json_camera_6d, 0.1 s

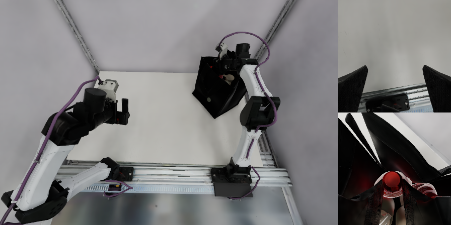R 252 -251 875, -62 -26 74, 70 -60 38, 29. L -217 -1 623, 15 -33 93, 98 17 -10, 86. Camera 855, 0 -52 -86
{"right": {"position": [0.252, -0.251, 0.875], "rotation": [-0.344, -0.757, -0.556, 0.702, -0.601, 0.384], "gripper": 0.029}, "left": {"position": [-0.217, -0.001, 0.623], "rotation": [0.125, -0.930, -0.346, 0.981, 0.168, -0.096], "gripper": 0.086}}

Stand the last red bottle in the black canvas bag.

{"right": {"position": [0.250, -0.241, 0.893], "rotation": [-0.365, -0.758, -0.541, 0.689, -0.611, 0.390], "gripper": 0.000}, "left": {"position": [-0.217, -0.001, 0.623], "rotation": [0.125, -0.930, -0.345, 0.981, 0.167, -0.095], "gripper": 0.086}}
